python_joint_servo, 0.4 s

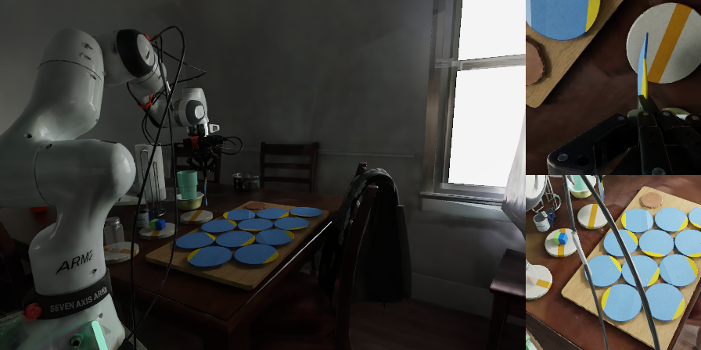R joints 51 35 -18 -87 11 128 -25, 597 435 170, 12 5 -99, -82 56 -7, 2. Camera -123 -622 437, 69 69 -21, 70 -71 -4
arm.servo_j([0.890, 0.605, -0.316, -1.524, 0.194, 2.240, -0.431])
arm.gripper.move(0.002)

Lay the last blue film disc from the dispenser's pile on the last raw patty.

arm.servo_j([0.636, 0.782, -0.167, -1.345, 0.188, 2.565, -1.132])
arm.gripper.move(0.000)
